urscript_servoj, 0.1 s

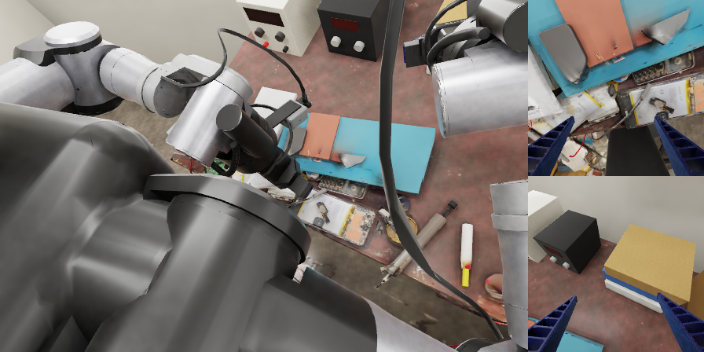R joints 0 -49 -13 -126 -51 60 -86, 448 -322 224, 79 21 -57, 27 -96 2, 103. L joints -72 16 -78 -106 54 90 7, 226 -65 70, 14 -6 -99, -39 -92 0, 102. Camera 16 -334 705, 28 43 -86, 32 -88 -34
servoj([-0.0009, -0.8532, -0.2294, -2.1996, -0.8941, 1.0462, -1.4987]) # right
rq_move(0) # right
servoj([-1.2514, 0.2786, -1.3592, -1.8534, 0.9459, 1.5786, 0.1255]) # left
rq_move(3) # left

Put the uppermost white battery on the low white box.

servoj([-1.2422, 0.3260, -1.3422, -1.8700, 0.9897, 1.5870, 0.0031]) # left
rq_move(0) # left
